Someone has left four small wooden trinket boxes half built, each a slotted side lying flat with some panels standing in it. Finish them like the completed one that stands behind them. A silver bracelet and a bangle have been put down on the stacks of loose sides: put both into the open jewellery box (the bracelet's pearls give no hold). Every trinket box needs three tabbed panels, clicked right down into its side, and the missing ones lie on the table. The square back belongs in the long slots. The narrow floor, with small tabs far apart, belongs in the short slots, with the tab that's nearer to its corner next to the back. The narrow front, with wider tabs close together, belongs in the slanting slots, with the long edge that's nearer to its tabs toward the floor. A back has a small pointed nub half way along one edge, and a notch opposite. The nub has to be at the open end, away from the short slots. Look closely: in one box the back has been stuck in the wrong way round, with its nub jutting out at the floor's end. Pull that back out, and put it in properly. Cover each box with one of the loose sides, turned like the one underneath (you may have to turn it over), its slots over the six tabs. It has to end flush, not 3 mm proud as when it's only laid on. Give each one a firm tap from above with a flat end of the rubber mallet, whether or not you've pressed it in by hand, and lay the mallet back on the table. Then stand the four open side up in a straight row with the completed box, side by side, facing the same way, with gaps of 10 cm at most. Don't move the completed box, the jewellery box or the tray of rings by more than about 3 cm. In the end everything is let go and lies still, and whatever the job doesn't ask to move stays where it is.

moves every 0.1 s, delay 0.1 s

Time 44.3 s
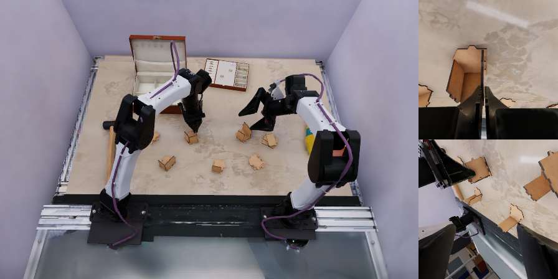C562 R538701379426563524560578481080 L490727381499600498595502530003

L501502501
L500502502
L500502501
L500502501
hold
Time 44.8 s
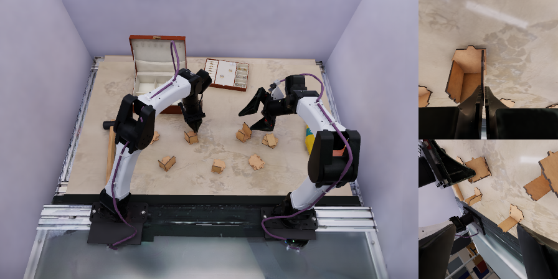C562 R538701379426563524560578481080 L490728382499600498596501530003

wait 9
L496514499499500503498
L491526499498500507498
L487538498497500510498
L482549497496500513498
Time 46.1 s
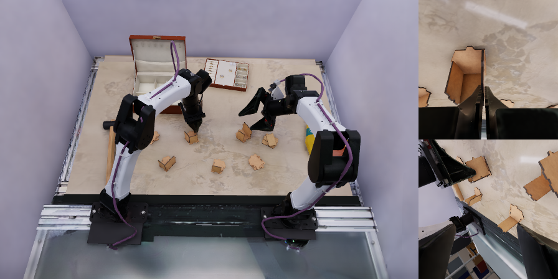C562 R538701379426563524560578481080 L490728382500600499596501530003

L478558496495501515498
L474567495494501518498
L471573494494501520498
L469578492493501521498
